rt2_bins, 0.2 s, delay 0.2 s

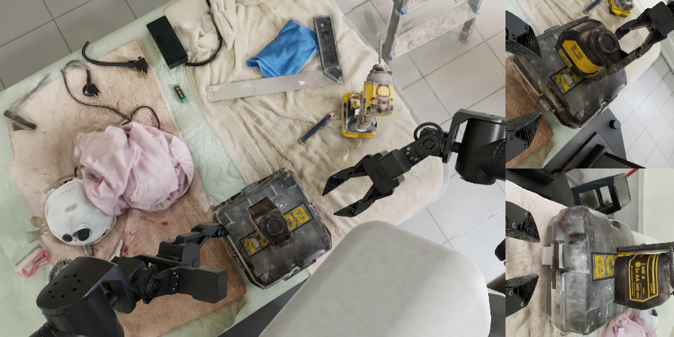R 209 -179 42, 2 82 -58, 100 -2 1, 43. L 233 76 145, -14 -53 -83, -80 56 -23, 69. Camera 196 35 1076, 16 -10 -98, -52 -86 0

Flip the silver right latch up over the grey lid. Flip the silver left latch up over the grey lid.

0 128 128 128 128 128 128 134 123 138 114 115 139 150 98
